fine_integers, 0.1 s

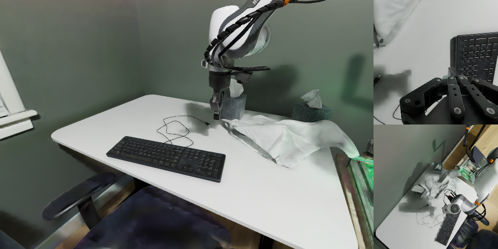R 533 -52 159, 0 0 -100, -14 99 0, 0. Camera 299 539 429, 48 -76 -44, -85 -53 -1
53283,-5171,15857,2181,-31317,-41,31

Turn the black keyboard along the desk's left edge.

53070,-5161,14640,2185,-31330,-452,13
